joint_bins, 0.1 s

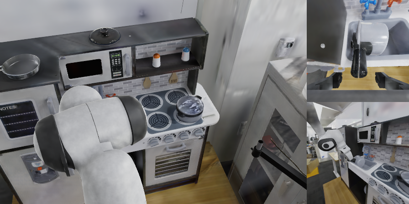R joints -2 24 2 -135 22 182 34, 572 -40 52, 39 -1 -92, -18 -98 -7, 63. Camera -194 58 991, 65 -32 -69, -42 -91 2

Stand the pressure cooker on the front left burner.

128 128 128 128 128 128 128 211
